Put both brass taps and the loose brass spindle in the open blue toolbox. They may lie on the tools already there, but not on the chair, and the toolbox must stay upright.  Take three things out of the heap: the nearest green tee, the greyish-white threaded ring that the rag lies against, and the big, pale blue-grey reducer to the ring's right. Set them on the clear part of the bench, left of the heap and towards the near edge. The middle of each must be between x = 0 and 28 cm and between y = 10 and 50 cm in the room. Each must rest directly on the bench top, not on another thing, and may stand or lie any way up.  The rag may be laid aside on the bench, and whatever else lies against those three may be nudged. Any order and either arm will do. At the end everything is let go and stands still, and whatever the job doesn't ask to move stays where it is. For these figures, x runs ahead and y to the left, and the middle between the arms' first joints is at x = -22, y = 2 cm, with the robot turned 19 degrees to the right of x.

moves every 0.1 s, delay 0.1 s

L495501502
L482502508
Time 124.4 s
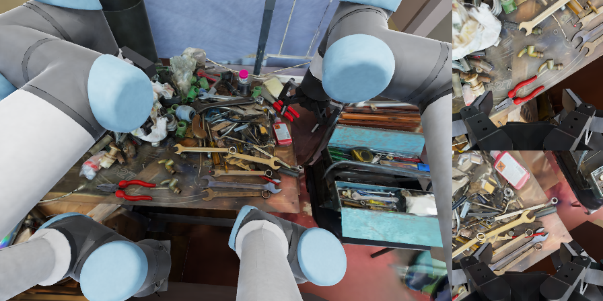C561 R551606331498600497578500438085 L442606327497600496580500440085

L462505514501500499500
L437509520
L413512522502501498500
L394515520502501498500
L382517513502501498500
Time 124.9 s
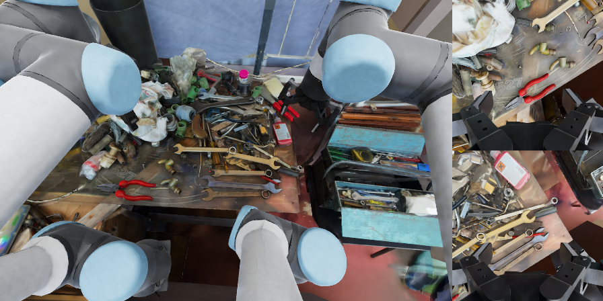C561 R551606331498600497578500438085 L426608332498600497580500440085

L380518504502501498500
L390517497
L413514493502500499500
L441510493
L465506494
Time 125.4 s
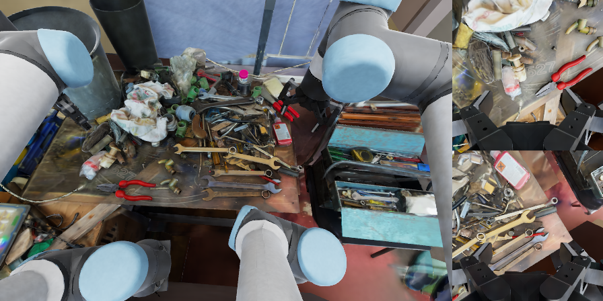C561 R551606331498600497578500438085 L397612333500600499579500439085

L482503496
L492502498
L496501499
L498501500
hold
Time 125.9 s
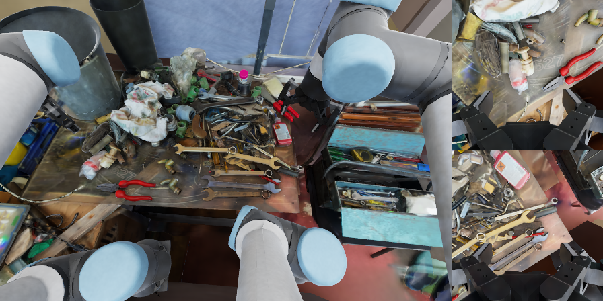C561 R551606331498600497578500438085 L390613332500600500579500439085

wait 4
R497502503500498500500
R489506511500493500500
R476514522500485500500
R457524535501475500500
R435535545501465500500
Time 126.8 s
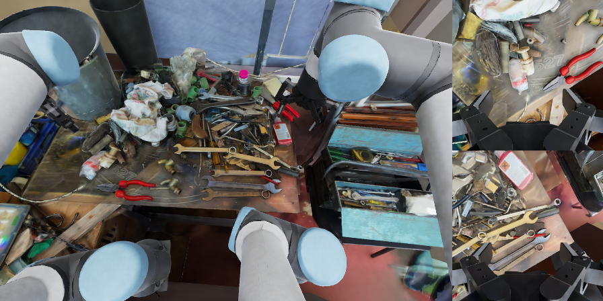C561 R548608334498600497583500444085 L390613332500600500579500439085

R411548550501456500500
R385560548501448500500
R404550536501458500500
R387558526501454500500
R372567512501451500500
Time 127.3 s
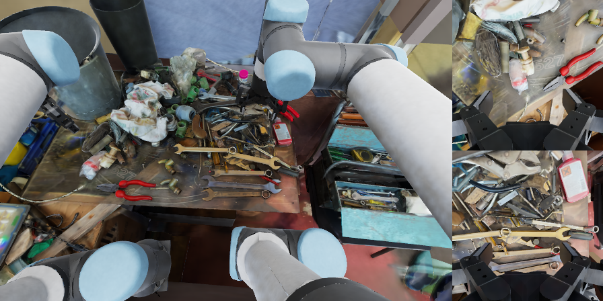C561 R524621347499600498598500482085 L390613332500600500579500439085

R395555506501461500500
R379565492501456500500
R410549490501468500500
R395559476501463500500
R386567462501460500500
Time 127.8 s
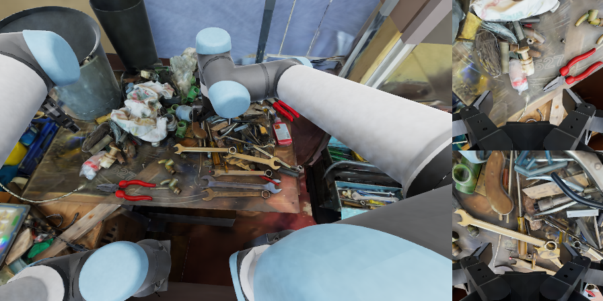C561 R491638349500600499597500524085 L390613333500600500579500439085

R408555466501467500500
R404560455501465500500
R411558449501467500500
R419555447501469500500
R435545454500475500500
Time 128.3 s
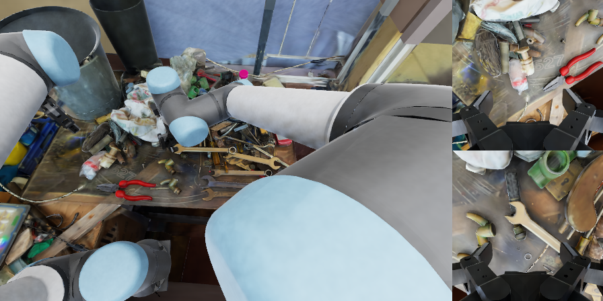C561 R459657336500600500580500560085 L390613332500600500579500439085

R456532467500483500500
R474519480500490500500
R487511489500495500500
R494505495
R497503498
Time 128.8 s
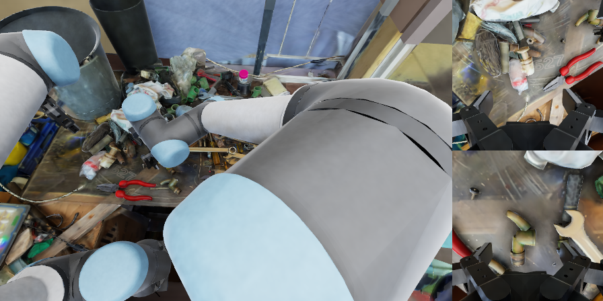C561 R448665329500600500571500571085 L390613332500600500579500439085

R499502499
hold
hold
hold
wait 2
R500503500500502500470
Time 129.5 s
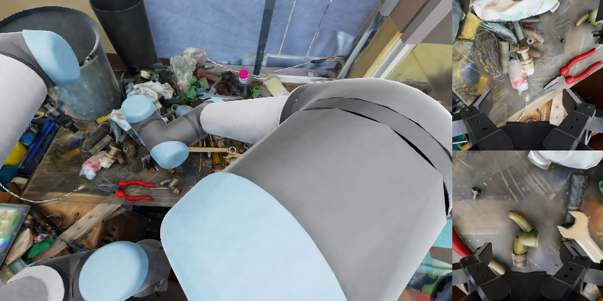C561 R448665328500600500570500571085 L390613332500600500579500439085

R501505500500504500470
R501508500500505500470
R501508499500505500490
R501509499500504500481
R501509499500503500495
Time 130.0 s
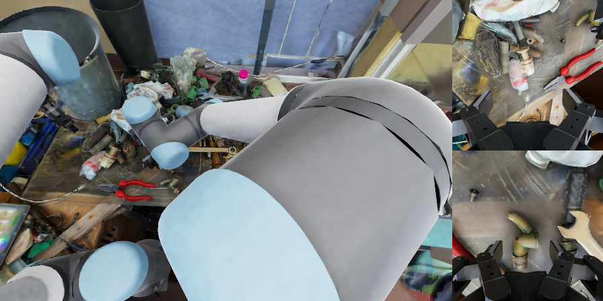C561 R448667328500600500572500569057 L390613332500600500579500439085

R501509499
R501508499
R501508499
R501507499
R501507499
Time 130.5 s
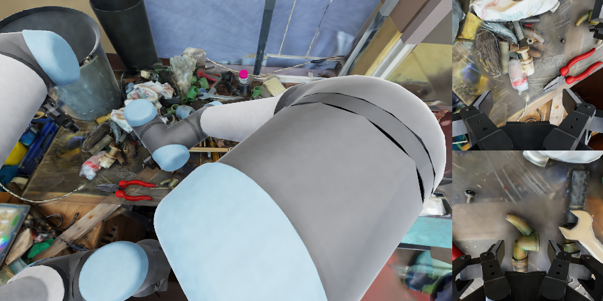C561 R448669328500600500574500568055 L390613332500600500579500439085

R501506499
R501506499
R501506499
R501505499
R501505499
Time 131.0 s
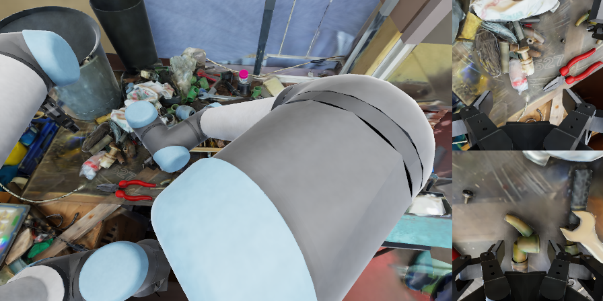C561 R448670328500600500574500568055 L390613332500600500579500439085

R501505499
R501505499
R501505499
R501505499
R501505499
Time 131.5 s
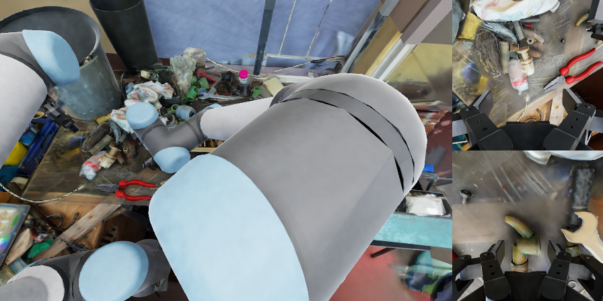C561 R448672328500600500574500568055 L390613332500600500579500439085

R501505499
R501504499
R501503499
R501502499
R501502499
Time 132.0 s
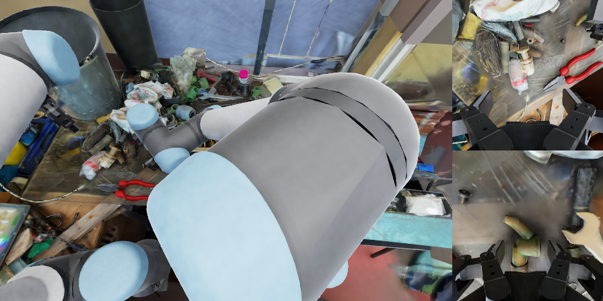C561 R448673328500600500574500567055 L390613332500600500579500439085

R501501499
hold
R501500500500500500460
R501499500500500500460
R500499500500500500460
hold
R500498501500500500460
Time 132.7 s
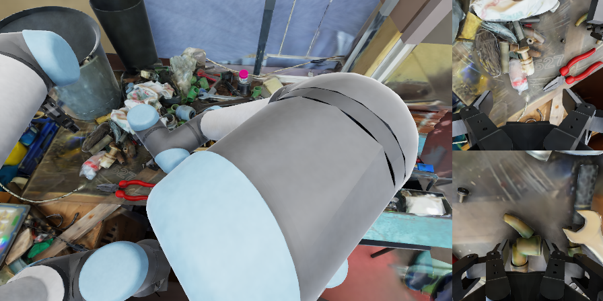C561 R448673328500600500574500567039 L390613332500600500579500439085

R500498500500500500466
R500492500500500500466
R500486501500500500466
R500480501
R499476501
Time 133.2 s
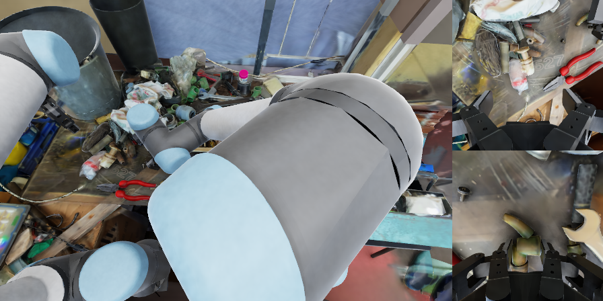C561 R448672328500600500574500567034 L390613332500600500579500439085

R499474501
R499473502
R499476502
R499481502
R499487502
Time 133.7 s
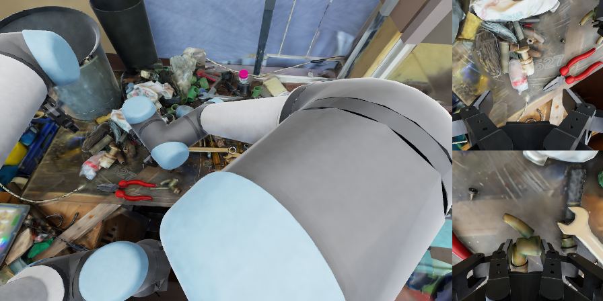C561 R448665328501600499574500567034 L390613332500600500579500439085

R499492501
R499495501
R499496501
R499497501
R499498501
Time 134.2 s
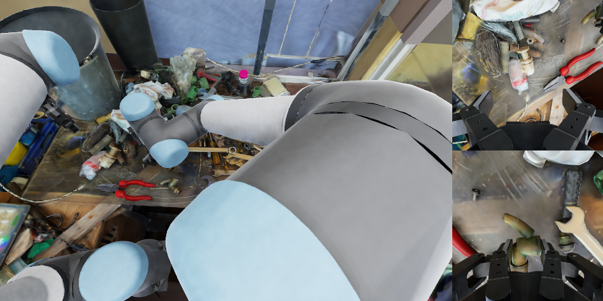C561 R448663328500600500574500567034 L390613332500600500579500439085

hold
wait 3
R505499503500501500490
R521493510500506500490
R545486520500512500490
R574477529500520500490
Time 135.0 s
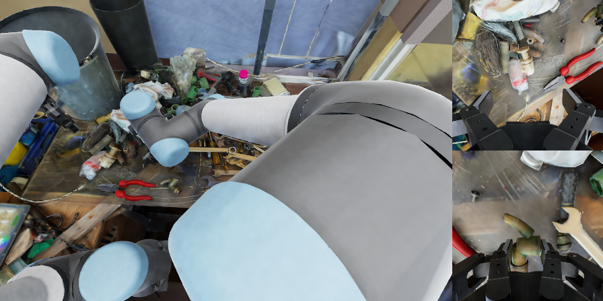C561 R450662329500600500575500566034 L390613332500600500579500439085

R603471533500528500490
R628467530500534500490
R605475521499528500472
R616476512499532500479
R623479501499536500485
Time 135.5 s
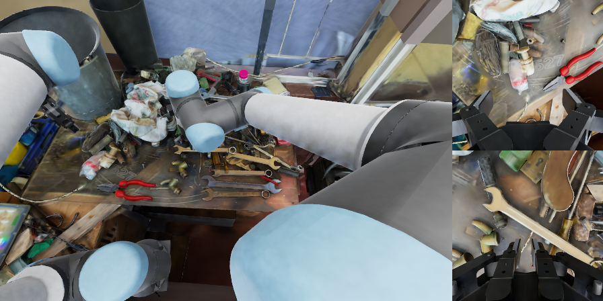C561 R481652339500600501591500542007 L390613332500600500579500439085

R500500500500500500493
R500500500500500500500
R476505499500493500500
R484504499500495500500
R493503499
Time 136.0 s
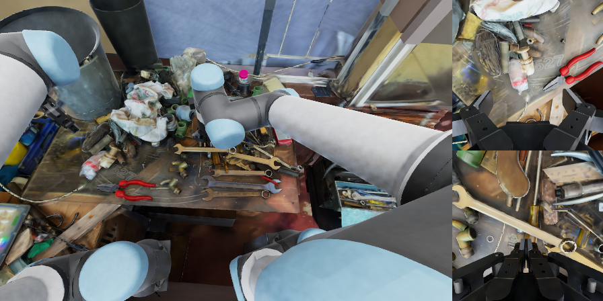C561 R489650340500600501594500534001 L390613332500600500579500439085

R497503499
R499502499
R499502499
R500502499
R495505497499499500540
R490507495499498500540
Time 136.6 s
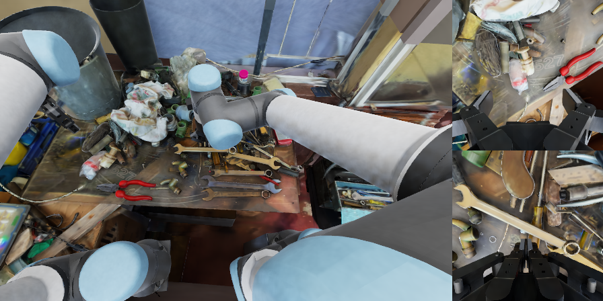C561 R488651340500600501593500536001 L390613332500600500579500439085

R486508493500496500540
R483509491500496500540
R481510490500495500540
R481510489500495500529
R481511489500495500515
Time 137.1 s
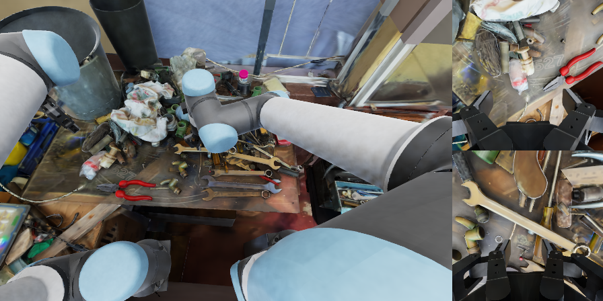C561 R484653338500600501592500539041 L390613332500600500579500439085

R482510489500495500514
R482511489500495499507
R482511489499495499500
R481511489499495499500
R481511489500495500500
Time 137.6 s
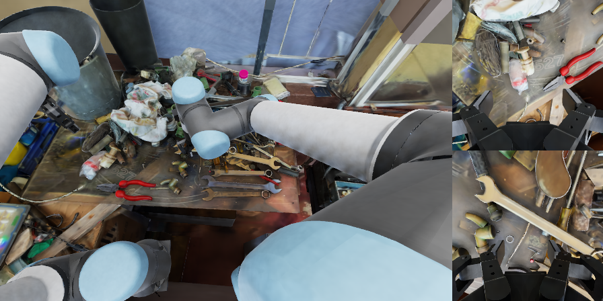C561 R478656334500600500590500544055 L390613332500600500579500439085

R481510490500495500500
R481510490500495500500
R481510490500496500500
R481510490500496500500
R482509491500496500500
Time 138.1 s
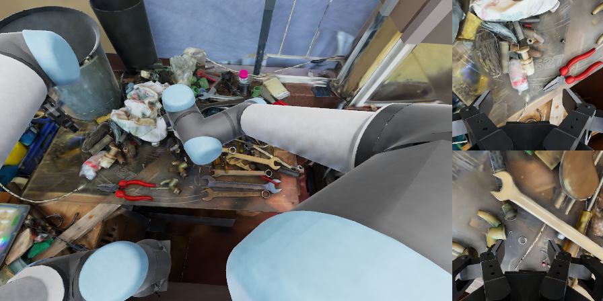C561 R472659331500600500587500549055 L390613332500600500579500439085

R483508491500496500500
R485508492500496500500
R486507493500497500500
R487506494500497500500
R488505495
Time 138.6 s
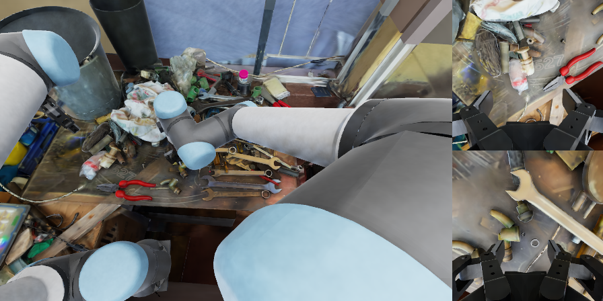C561 R467662329500600500585500553055 L390613332500600500579500439085

R490505495500498500500
R491504496
R492504496500498500500
R493503496
R493503497
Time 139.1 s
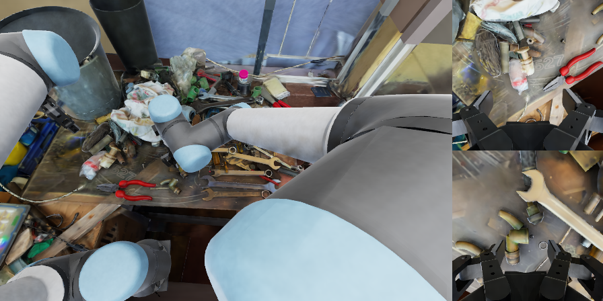C561 R464664327500600500584500555055 L390613332500600500579500439085

R494503497500498500500
R494502498
R495502498
R495502498
R496502498
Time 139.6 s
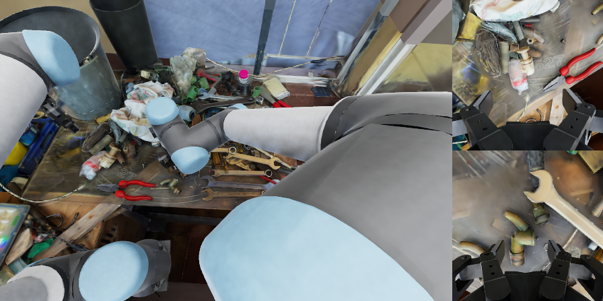C561 R462665326500600500583500556055 L390613332500600500579500439085

R496501499
R497501499500499500500
R497501499
R497501499
R497501499
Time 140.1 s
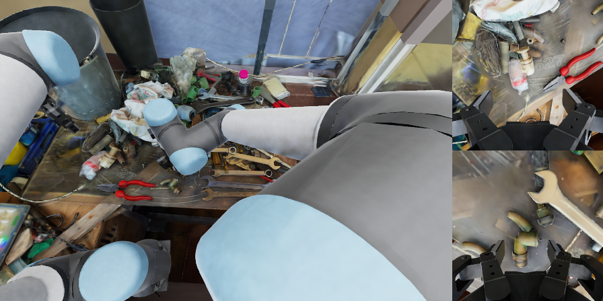C561 R461665326500600500582500557055 L390613332500600500579500439085

R496501499
R496501499500499500500
R496501498
R497501498
R498501499
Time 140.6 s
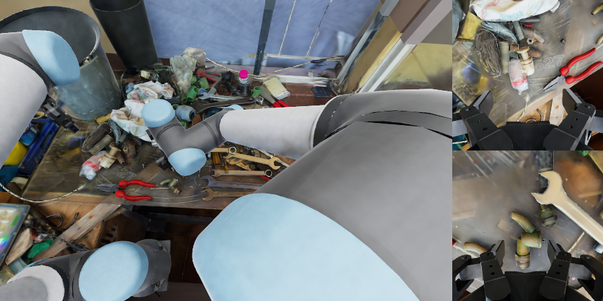C561 R460666325500600499582500558055 L390613332500600500579500439085

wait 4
R502501501
R504503502
R506505503501501500500
R507505503
R506507502
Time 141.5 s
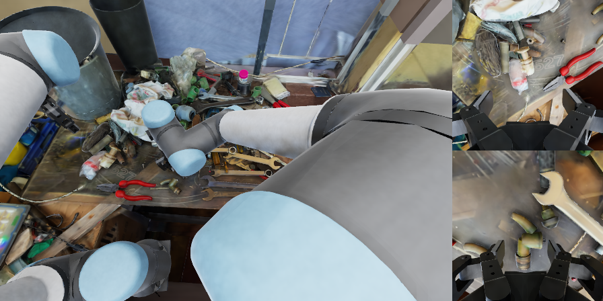C561 R460667325500600500582500558055 L390613332500600500579500439085

R505507501
R504508500
R503508500
R502508500
R502508500
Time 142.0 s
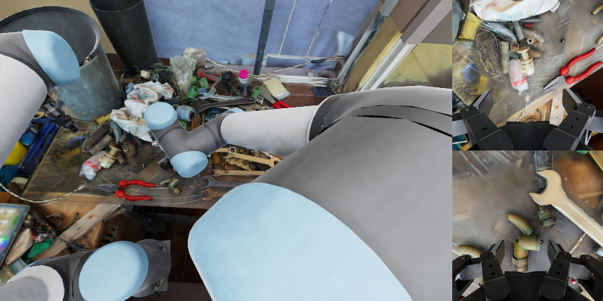C561 R461668326500600501582500557055 L390613332500600500579500439085

R502507500
R502507499
R503506499
R503506499
R503506499
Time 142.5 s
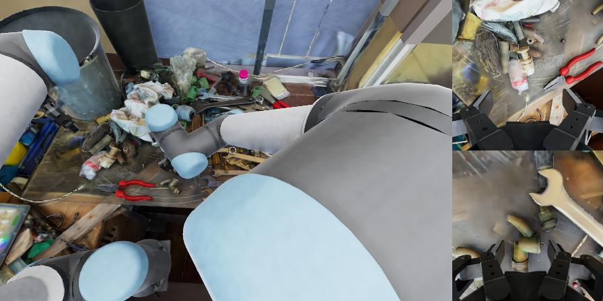C561 R461670326500600501582500557055 L390613332500600500579500439085

R502506500
R502506500
R502505500
R502505500
R502505499
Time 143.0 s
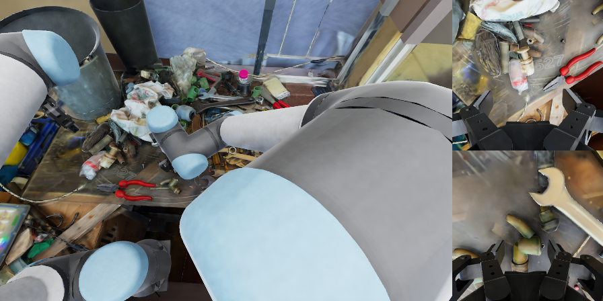C561 R461671326500600501582500557055 L390613332500600500579500439085

R503505499
R503505499
R503504499
R502503499
R502502500
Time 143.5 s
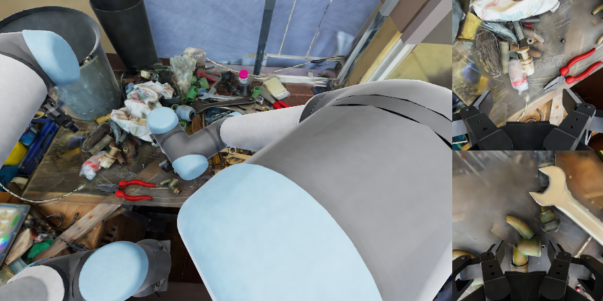C561 R461672326500600501582500557055 L390613332500600500579500439085

R502502500
R502501500
R502501500
hold
R501500500500501500460
R500499500500500500460
R500499500500500500460
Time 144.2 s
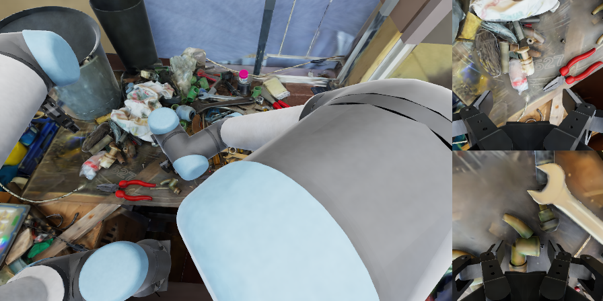C561 R462673326500600500582499557055 L390613332500600500579500439085

hold
R499498500500500500460
R499498500500500500466
R499492500500500500466
R499486500500500501466
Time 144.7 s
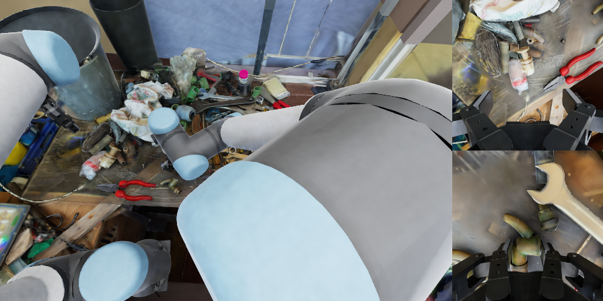C561 R462673326501600500582499557034 L390613332500600500579500439085

R499481500
R499477500
R499475501
R499474501
R499476501
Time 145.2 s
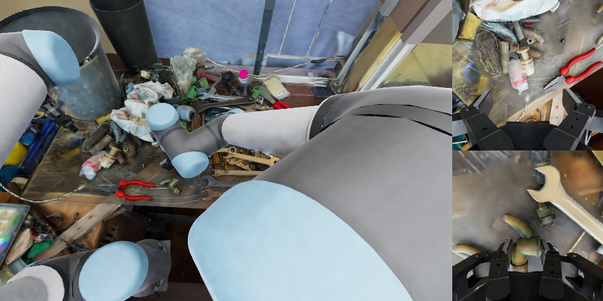C561 R462668325500600500582500557034 L390613332500600500579500439085

R499481501
R498487501
R498492501
R498495501
R498496501
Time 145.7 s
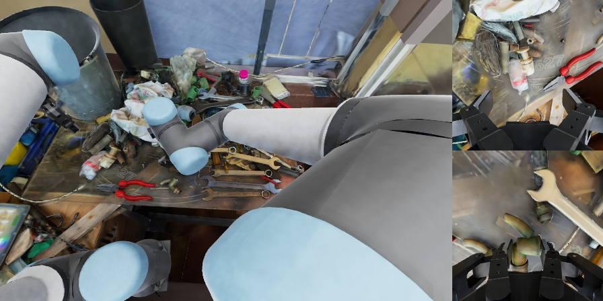C561 R462663325500600500582500557034 L390613332500600500579500439085

R499497501
R499498501
R499498501
hold
hold
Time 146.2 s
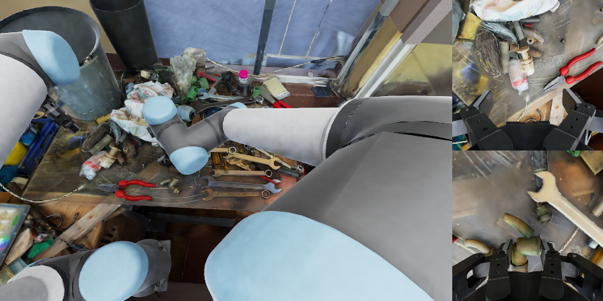C561 R462663325500600500582500557034 L390613332500600500579500439085

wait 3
R507499503500502499490
R523493510500507499490
R549485519500514499490
R579477526500523500490
R608471528500532500490
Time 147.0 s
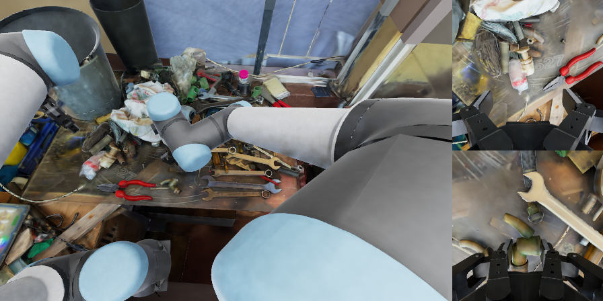C561 R466661328500600500585500553034 L390613332500600500579500439085

R630468524499539500490
R607476515499532500490
R614478505499535500490
R615481493499538500490
R620484482499541500490
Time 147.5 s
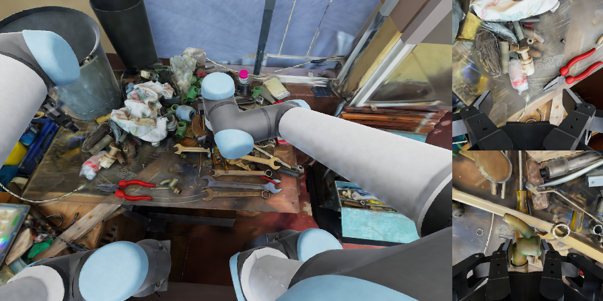C561 R499652335500600500598500521034 L390613332500600500579500439085

R617488473499543500490
R604493467499540500490
R584498466500535500490
R560501471500527500490
R537502479500518500490
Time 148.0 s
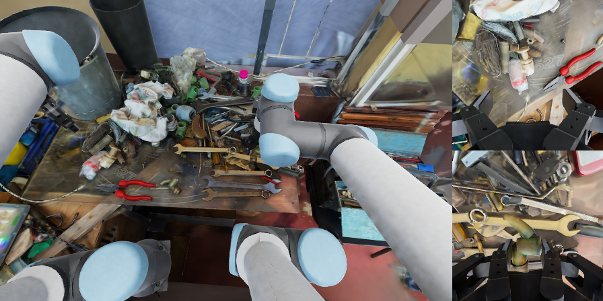C561 R532648328500600500598500480034 L390613332500600500579500439085

R520502487499510500490
R510502492499505500490
R504502496
R502502497
R501502498
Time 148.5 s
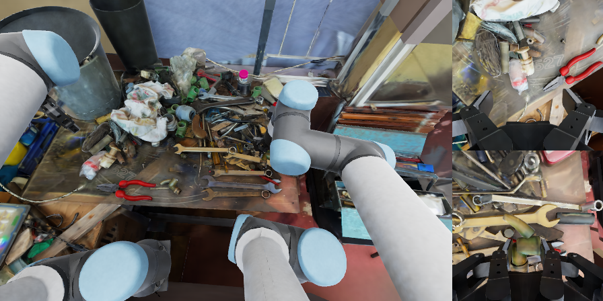C561 R539648325500600500595500469034 L390613332500600500579500439085

R500502498
R500502498
hold
hold
hold
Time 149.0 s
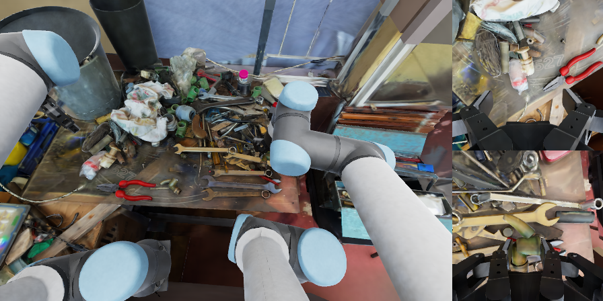C561 R539648324500600500595500469034 L390613332500600500579500439085

R503500503500501500490
R513500510500505500490
R528502520500510500490
R549503532500517500490
R572506541501524500490
R597510546501530500490
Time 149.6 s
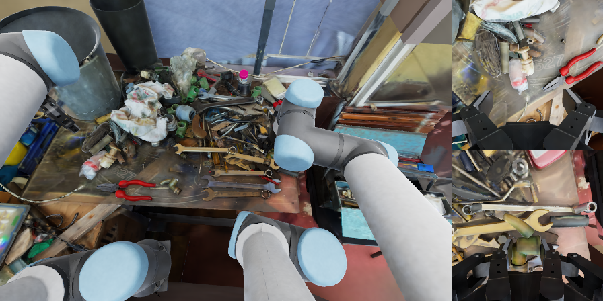C561 R545649327500600499592500462034 L390613332500600500579500439085

R621514546501536500490
R600512535501529500490
R617517528500532500490
R633522517500535500490
R609519510500528500490
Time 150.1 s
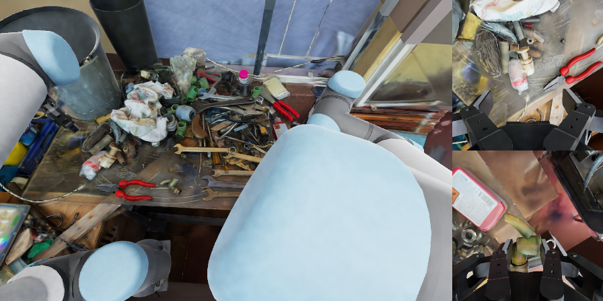C561 R575653339500600500576500434034 L390613332500600500579500439085

R629525498500533500490
R643531483500536499490
R617526482501529499490
R630532467501533499490
R595525472501524500490
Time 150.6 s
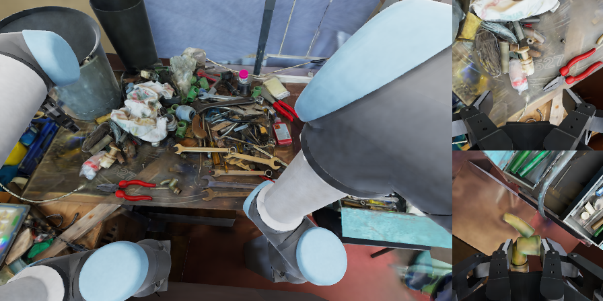C561 R613661338500600499549500413034 L390613332500600500579500439085

R608531457500528500490
R615537441500531500490
R593531450500525500490
R596535437500527500490
R591536430500526500490
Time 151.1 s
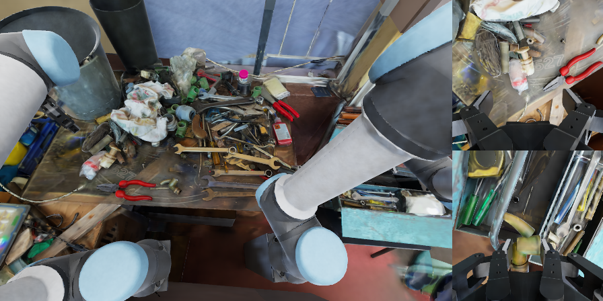C561 R645670324499600500522500402034 L390613332500600500579500439085

R586537426500526499490
R575534429500523499490
R557527443500518499490
R537518461500512500490
R522511477500507500490
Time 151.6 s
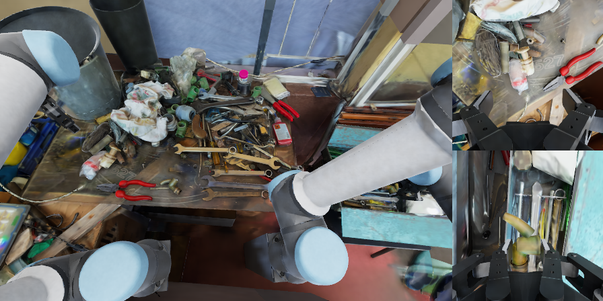C561 R667680304500600500498500400034 L390613332500600500579500439085

R513506488500504500490
R507503494
R505501497
R504500499
R503500500
